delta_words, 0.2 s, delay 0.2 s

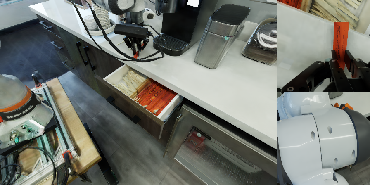R -21 421 636, 2 100 0, -93 2 36, 19. Camera 451, -2 76 65, 100 2 0

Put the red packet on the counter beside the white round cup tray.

R left 5 up 26 tipleft 1 close 19
